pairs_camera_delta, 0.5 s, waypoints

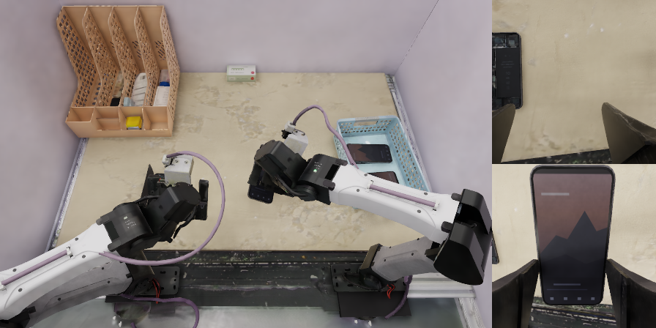R 52 40 783, -21 -16 96, 92 30 25, 70. L -157 87 765, 7 -38 92, 99 9 -4, 88. Camera 859, 1 -48 -88

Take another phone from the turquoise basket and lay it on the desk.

R: position x=+4 y=+77 z=+73 rotation rx=-8.7 ry=+17.1 rz=-14.9 grip=-41 | L: grip=+1
